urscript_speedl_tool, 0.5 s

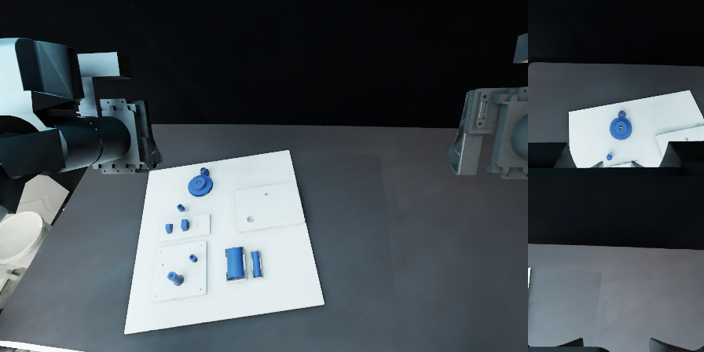R 280 328 232, 6 67 74, 100 -1 -8, 73. L -227 336 275, 3 68 73, 100 1 -6, 30. Camera 561, -8 82 56, 100 9 0

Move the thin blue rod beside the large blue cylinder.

speedl(in_tool([0.000, 0.000, 0.000, 0.00, 0.00, 0.00]), a=5) # right
rq_move(3) # right
speedl(in_tool([0.000, -0.001, 0.001, 0.00, 0.00, 0.00]), a=5) # left
rq_move(152) # left
